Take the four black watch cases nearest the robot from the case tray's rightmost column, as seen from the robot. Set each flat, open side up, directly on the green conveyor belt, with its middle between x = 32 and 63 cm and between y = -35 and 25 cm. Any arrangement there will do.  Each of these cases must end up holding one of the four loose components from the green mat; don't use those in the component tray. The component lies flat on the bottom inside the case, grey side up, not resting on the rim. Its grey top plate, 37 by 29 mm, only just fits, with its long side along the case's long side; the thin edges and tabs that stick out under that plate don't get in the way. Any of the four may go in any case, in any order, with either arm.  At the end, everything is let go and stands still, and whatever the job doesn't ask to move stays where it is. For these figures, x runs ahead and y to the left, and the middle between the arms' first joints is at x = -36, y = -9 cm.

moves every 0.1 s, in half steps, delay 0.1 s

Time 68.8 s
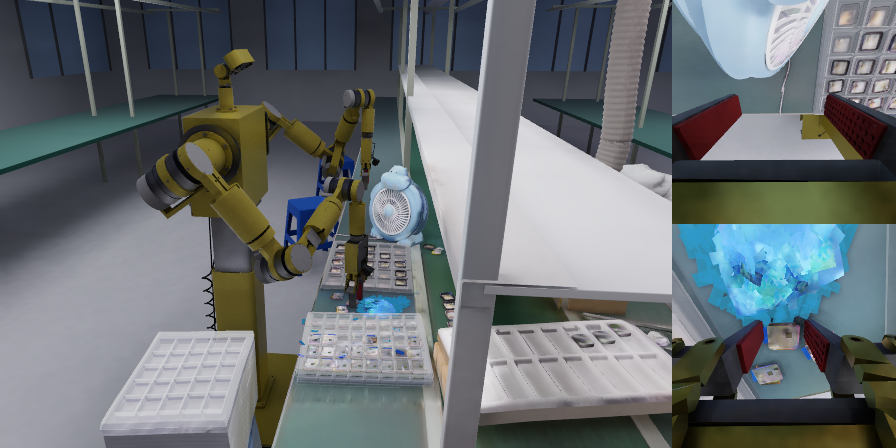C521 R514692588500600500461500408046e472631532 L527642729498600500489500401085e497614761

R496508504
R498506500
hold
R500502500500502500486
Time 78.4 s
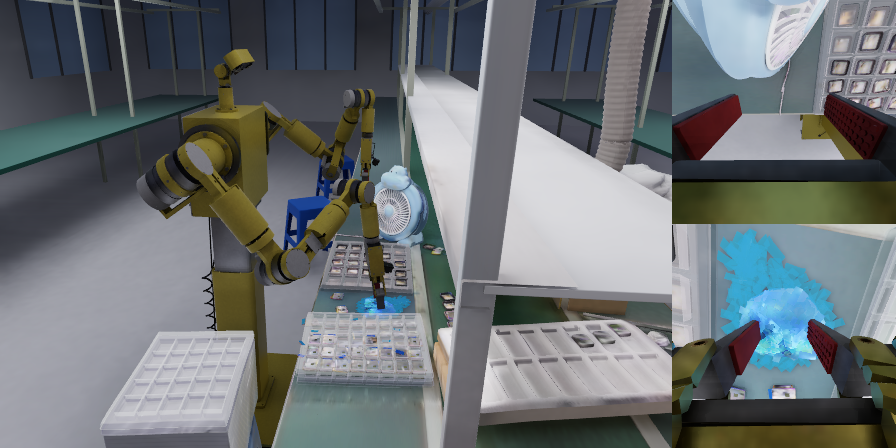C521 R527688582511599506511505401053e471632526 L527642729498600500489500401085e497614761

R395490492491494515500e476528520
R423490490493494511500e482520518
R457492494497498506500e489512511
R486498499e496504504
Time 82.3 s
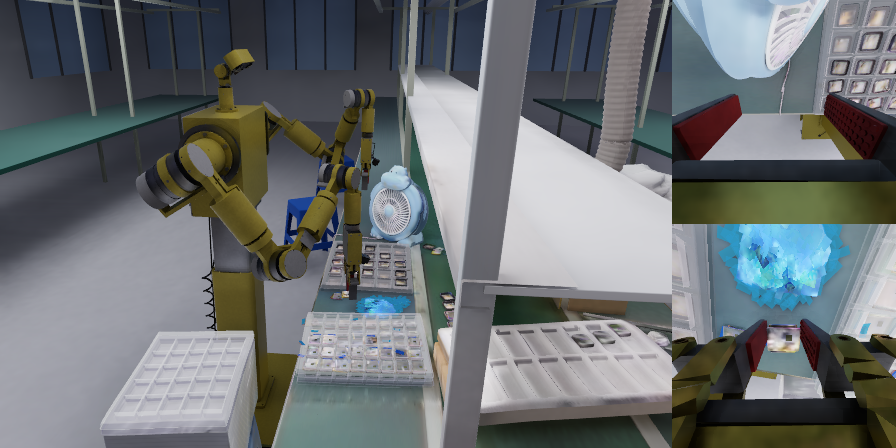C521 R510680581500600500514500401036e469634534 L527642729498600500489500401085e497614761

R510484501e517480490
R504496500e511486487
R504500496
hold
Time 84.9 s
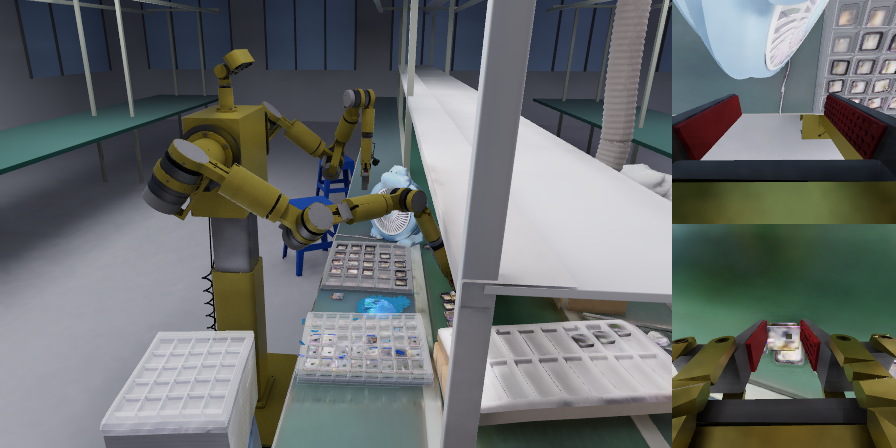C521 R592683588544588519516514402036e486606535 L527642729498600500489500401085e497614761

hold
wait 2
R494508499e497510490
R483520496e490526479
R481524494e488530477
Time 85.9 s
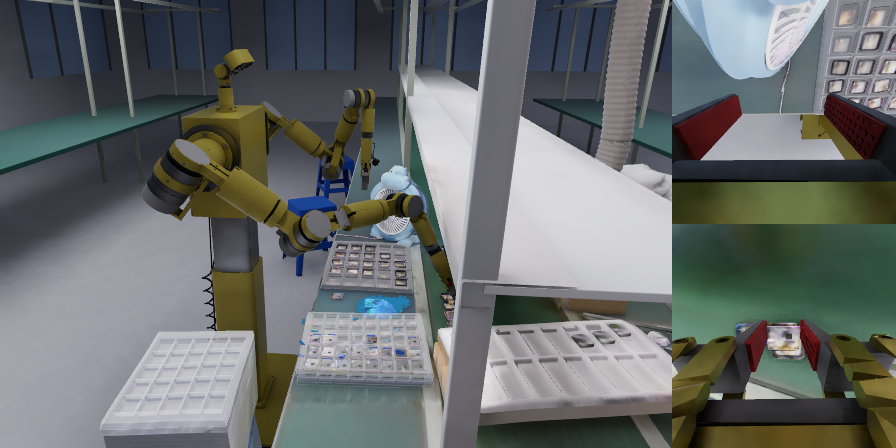C521 R590686588544588520516514402036e485610532 L527642729498600500489500401085e497614761

hold
R496504498e497506494
R492516497502500500500e493516489
R490518497e493516489
R494510497e498508496
hold
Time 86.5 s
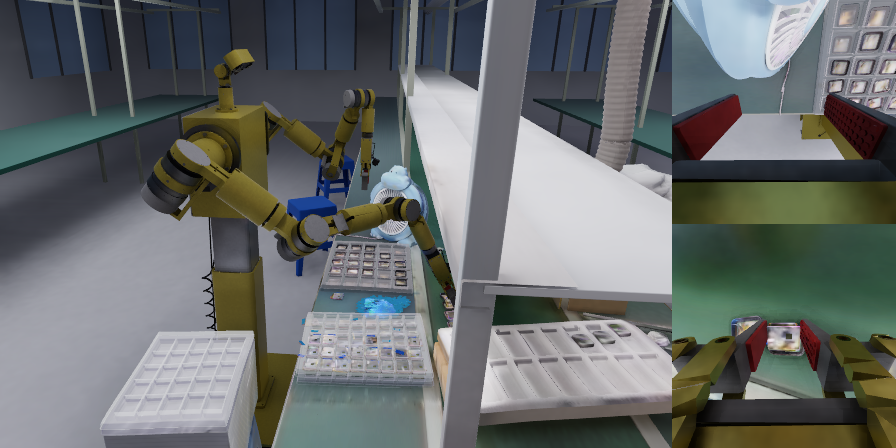C521 R588689587544587520516514402036e484612531 L527642729498600500489500401085e497614761

hold
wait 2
R498502498e500502498
R491504493e495508488
R489504489e494510484
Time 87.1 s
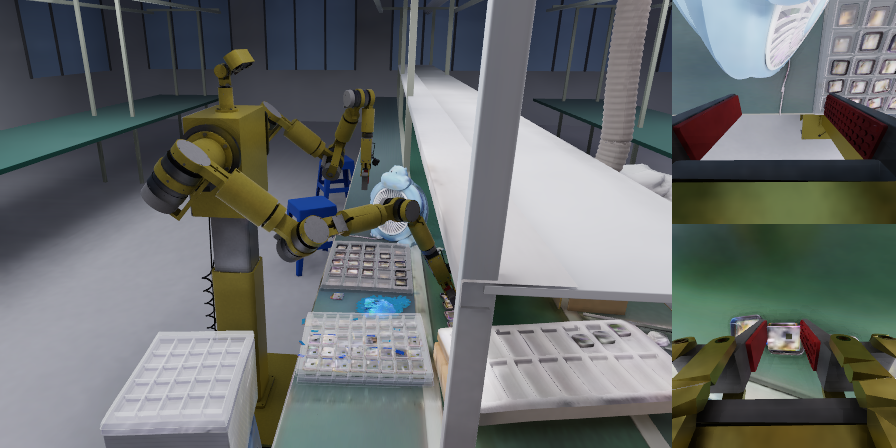C521 R588689587544587520516515402036e483613530 L527642729498600500489500401085e497614761

R495502492e497506492
hold
hold
hold
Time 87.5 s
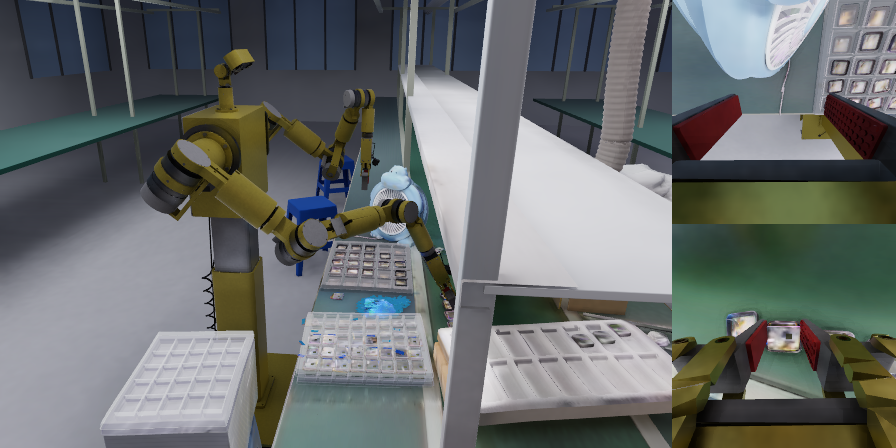C521 R587689586544587520516514402036e483614528 L527642729498600500489500401085e497614761

hold
R500500500500500500514
R500502500500500500510
R500502500500500500508
hold
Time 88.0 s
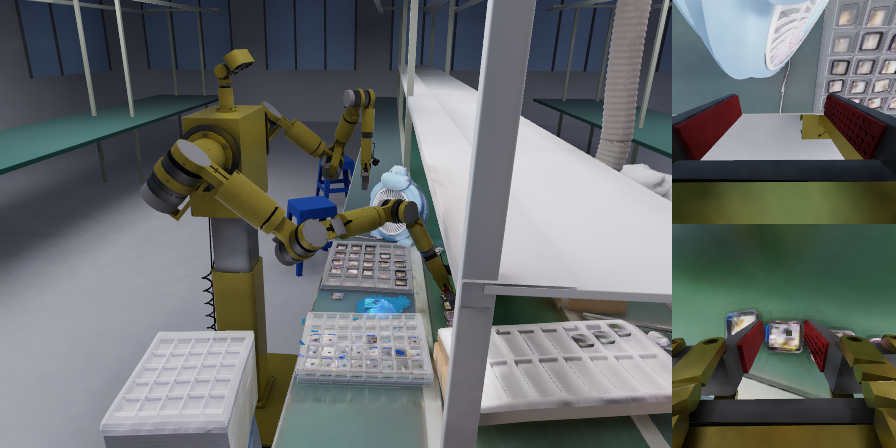C521 R587690586544587520516514402045e483614528 L527642729498600500489500401085e497614761

hold
hold
R500490500
R500480500
R494476501500500500509
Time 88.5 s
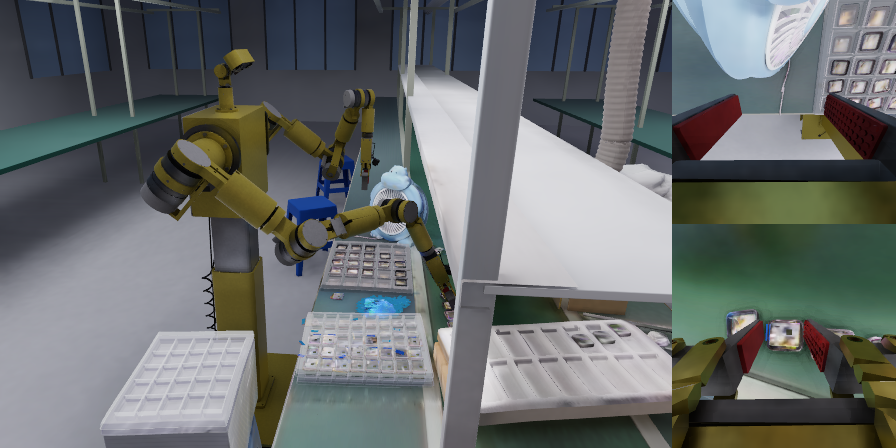C521 R586689586544587520516514402045e483614528 L527642729498600500489500401085e497614761

R490474499500500500509
R488476497500500500507
R488476497e492514499
R488476499e492514501
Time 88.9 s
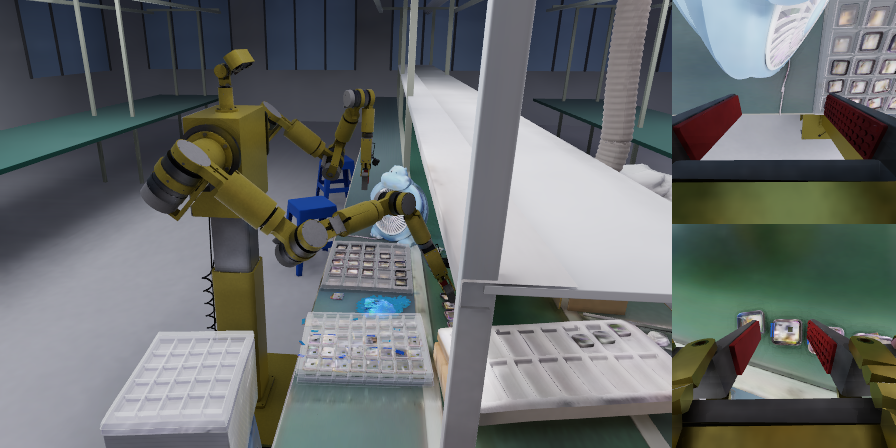C521 R584683585544588519516514402052e483614526 L527642729498600500489500401085e497614761

R488478501
R488476499
R490480499
R496492500
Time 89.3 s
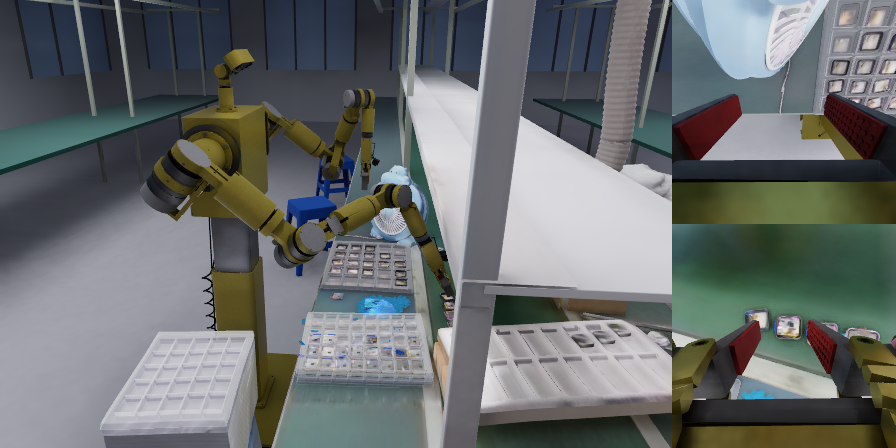C521 R582678585544587520516514402052e482615525 L527642729498600500489500401085e497614761

hold
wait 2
R488504505500500502500e500502502
R458516520501502510500e497510510
R417528538500506520500e492520521
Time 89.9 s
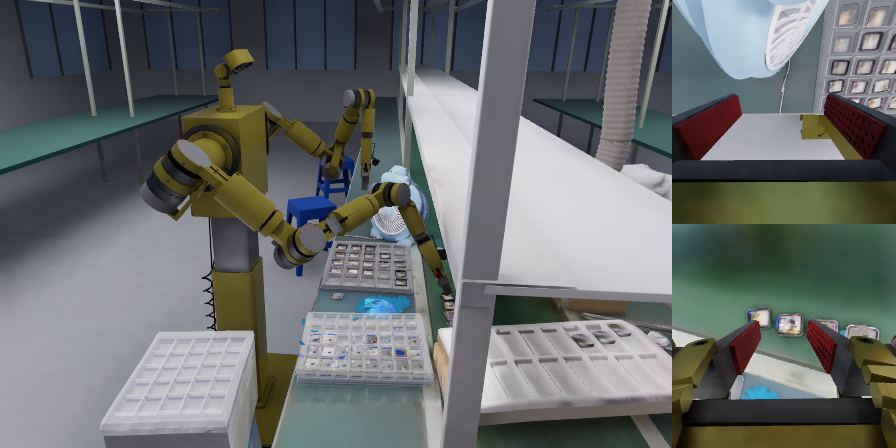C521 R579678585543588519515514402052e481616525 L527642729498600500489500401085e497614761

R383536552499508526500e489528529
R357534558497510528500e483534534
R341528554495510531500e480538538
R332518545493510531500e476538541
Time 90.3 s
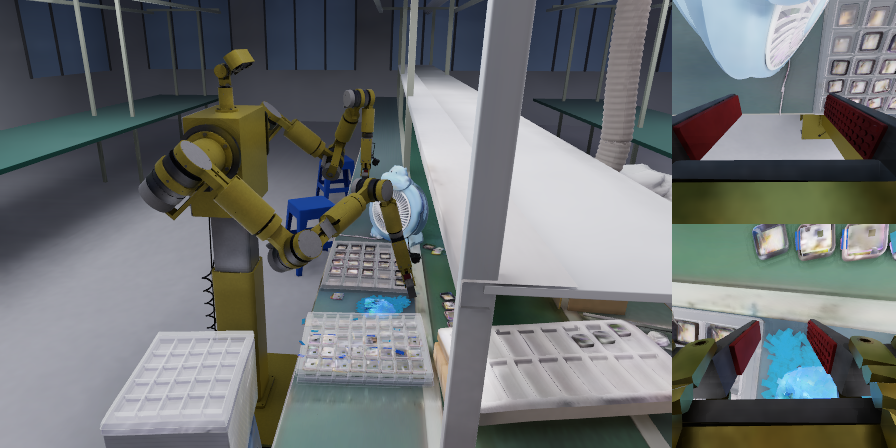C521 R552685595525596515504514401052e478622531 L527642729498600500489500401085e497614761

R336508532491512527500e474538541
R349496519488512523500e474534539
R368490509488510519500e475530537
R394488503491508513500e477526530
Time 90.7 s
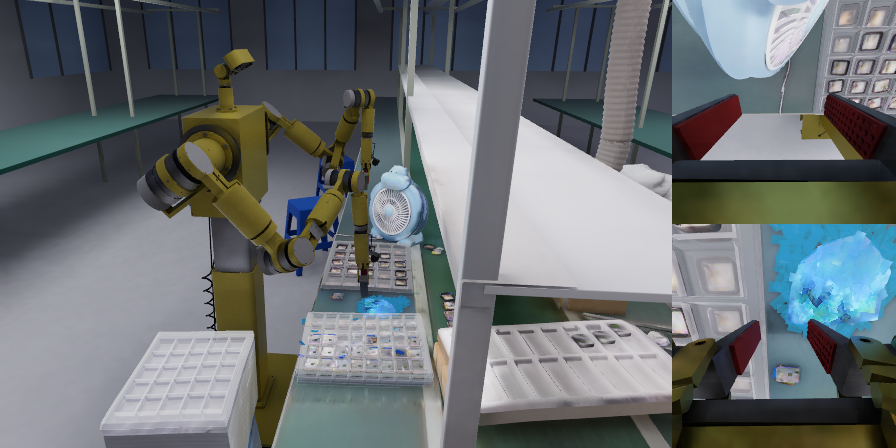C521 R518686600506600505491505401052e473629539 L527642729498600500489500401085e497614761

R424488500493506509500e482518522
R456492498495502507500e491508515
R486496501e496504504
hold
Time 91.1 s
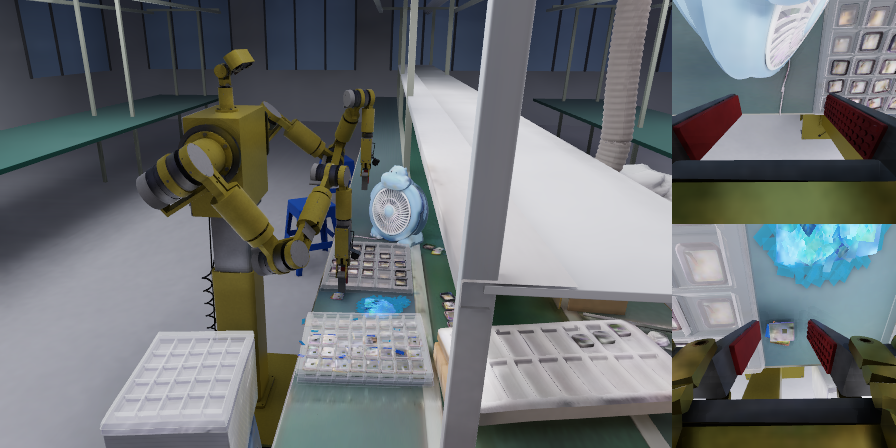C521 R504684599500600499487499401052e470633543 L527642729498600500489500401085e497614761

hold
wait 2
R488500503
R477500506
R482500506
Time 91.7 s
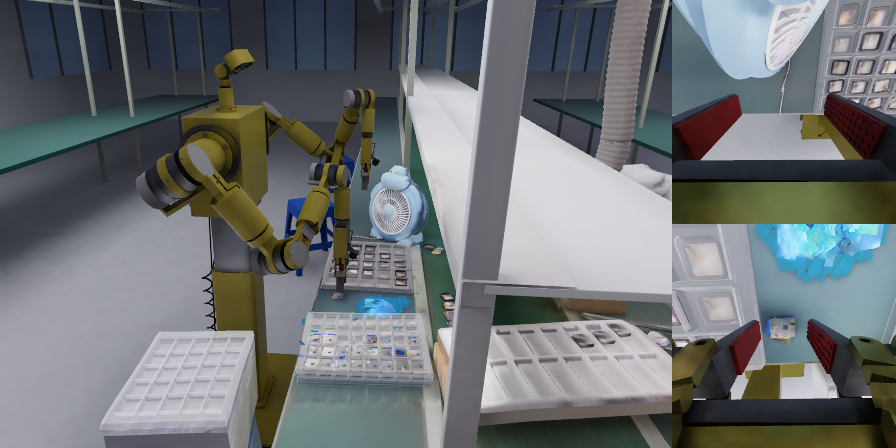C521 R502684600500600499487499401052e470634544 L527642729498600500489500401085e497614761

R494500503502544500485
R498500500500590498485
R496502502500596500489
R496502504502596502500
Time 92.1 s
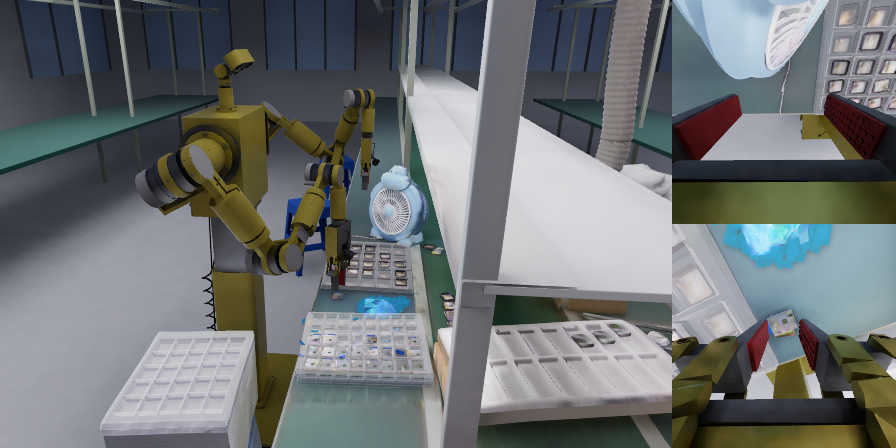C521 R500684600501600499446499416035e465637549 L527642729498600500489500401085e497614761

R498500504502596500500
R496500504500596500500e484508522
R496500504500596502500e491504513
R502500500500594500500
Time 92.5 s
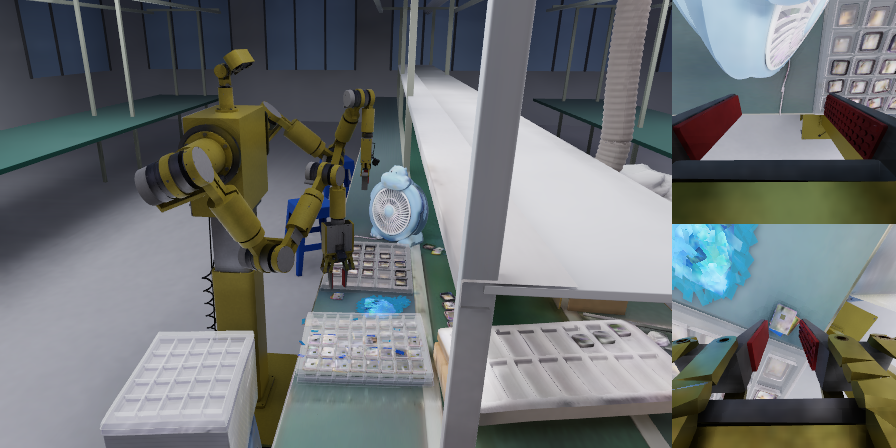C521 R500684601500600500402500479035e460640556 L527642729498600500489500401085e497614761

R498510502502552500500
R498518500500508500500e509502473
R500518498e518498462
R503512494
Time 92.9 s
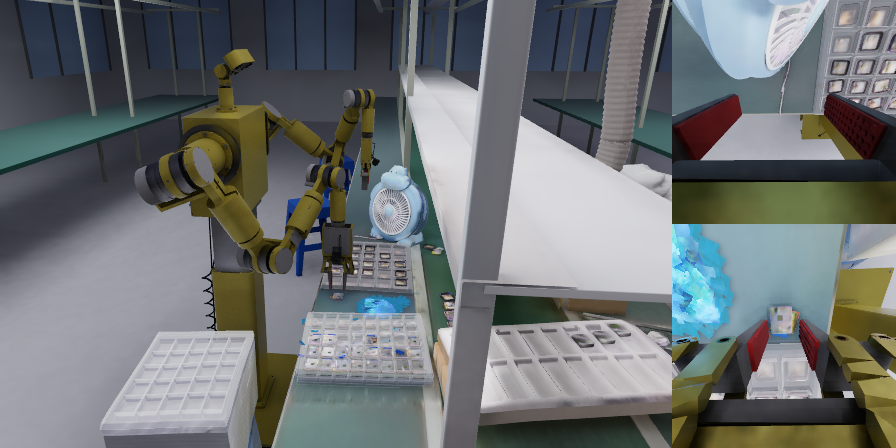C521 R500686601500600501401500511035e459641555 L527642729498600500489500401085e497614761

R502510498
R500514498
R500514498e512498475
R500512498e515494472
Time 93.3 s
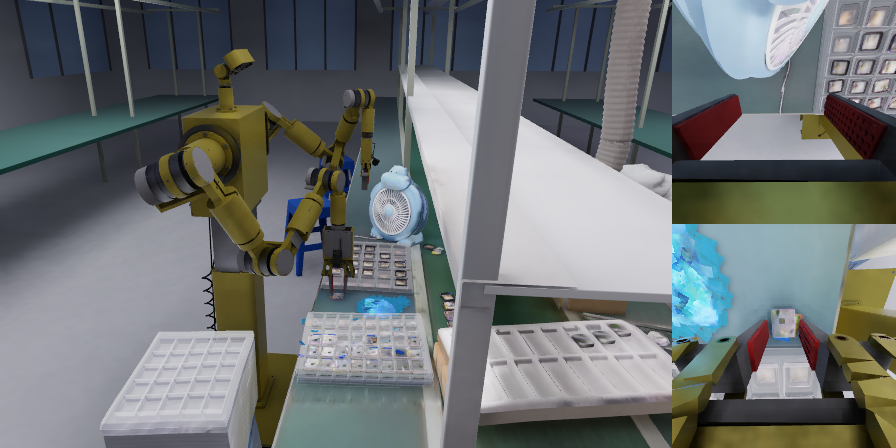C521 R500688601500600500401500511035e459641553 L527642729498600500489500401085e497614761

R503510494
R500506498
R500504500
R500506500
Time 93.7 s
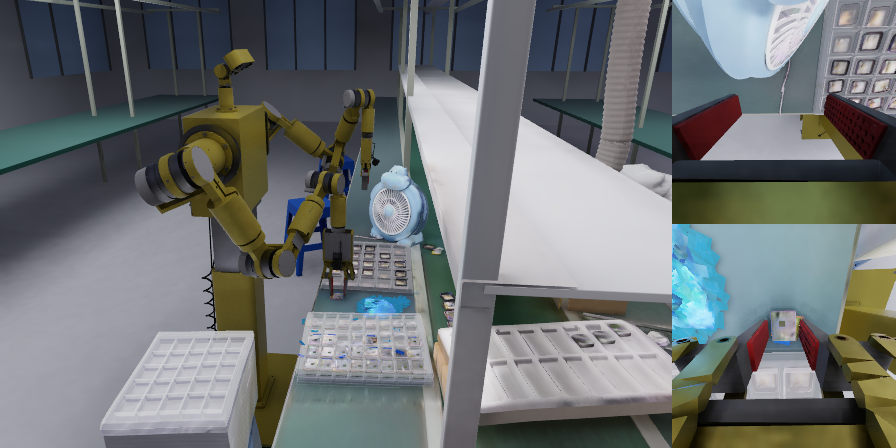C521 R500691601500600500401500511035e461641549 L527642729498600500489500401085e497614761

R500508500e507498485
R500508500e509496485
R502506496
R500506498
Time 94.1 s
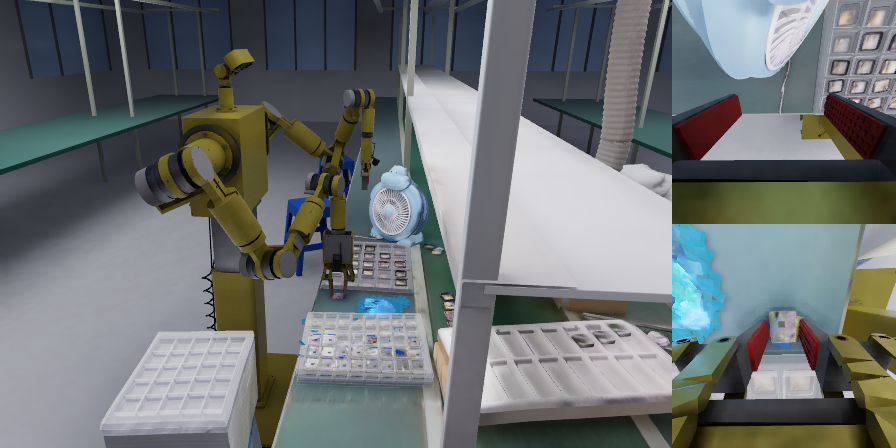C521 R500692601500600500401500511035e462641547 L527642729498600500489500401085e497614761

R500504500
hold
R500502500
R500502500500500500489
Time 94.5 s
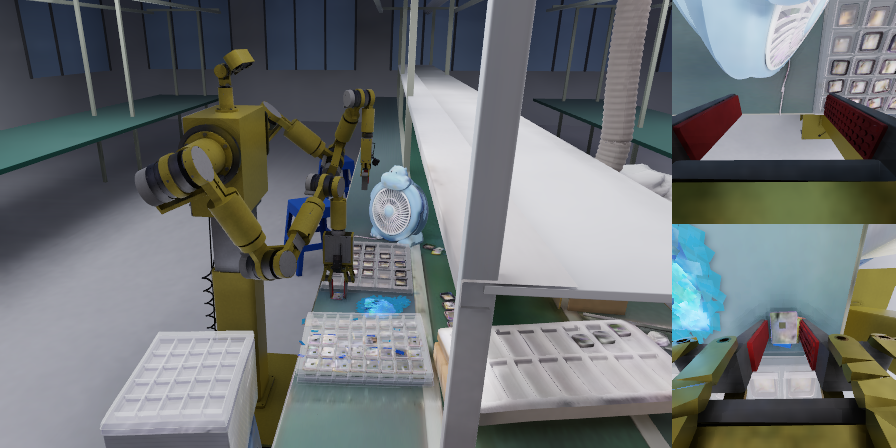C521 R500693601500600500401500511035e462641547 L527642729498600500489500401085e497614761

R500502500500500500489
R500502500500500500491
hold
hold
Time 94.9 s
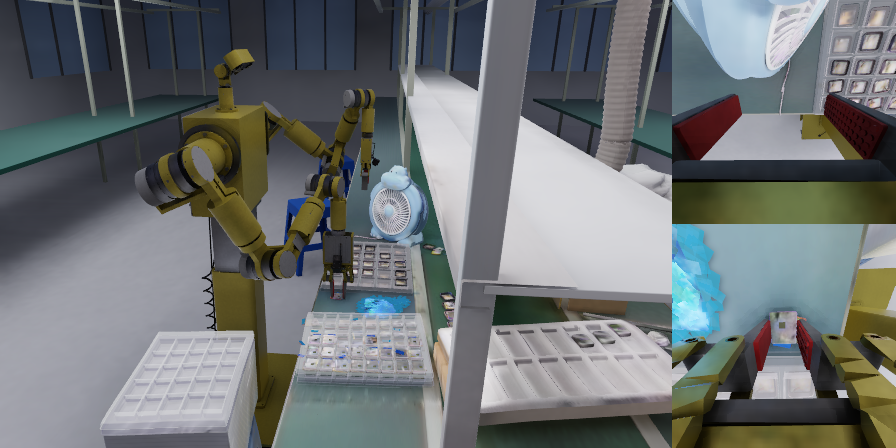C521 R500693601500600500401500511028e462641547 L527642729498600500489500401085e497614761

hold
R500492500500500500506
R502482502
R502488502
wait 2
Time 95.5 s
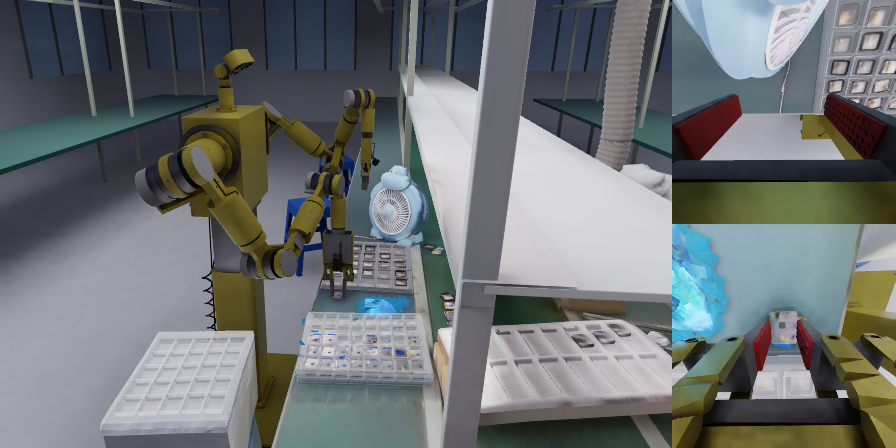C521 R500692600500600499401500511028e462640547 L527642729498600500489500401085e497614761

hold
R497502492
R496504484
R496504484
R497504492
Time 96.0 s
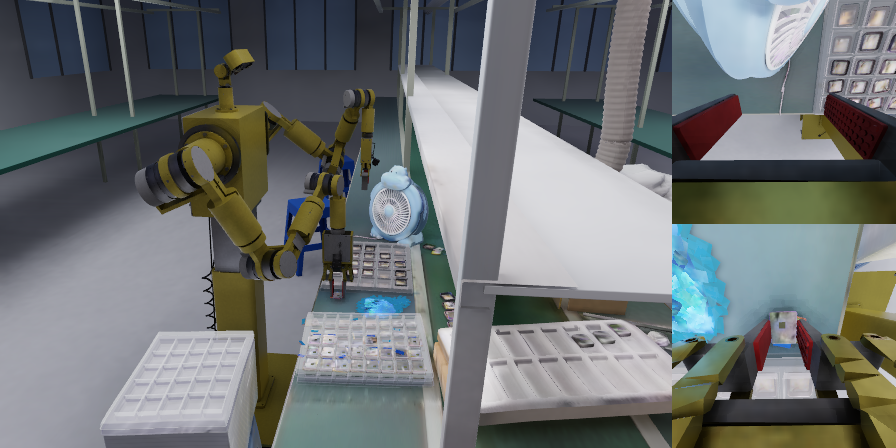C521 R500691599500600499401500511028e462641546 L527642729498600500489500401085e497614761

R500506498
R502506500
R500506500
R500504500
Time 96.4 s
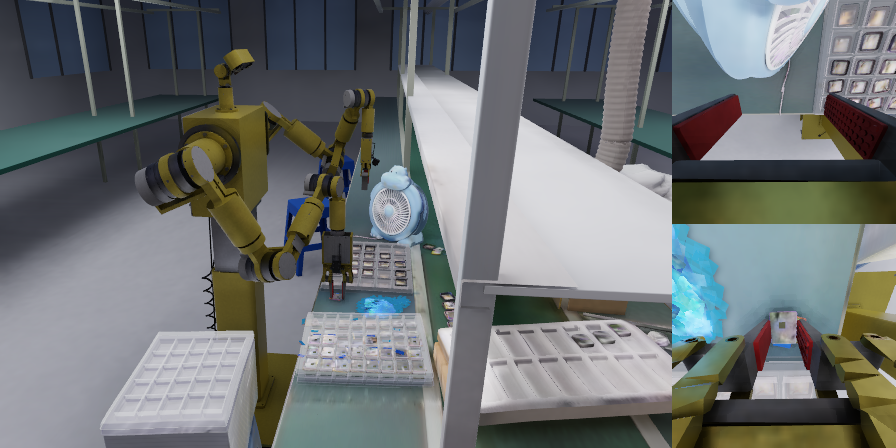C521 R500692599500600500401500511028e462641546 L527642729498600500489500401085e497614761

R502504500
R500504500500500500514
R500502500500500500509
R500500500500500500506
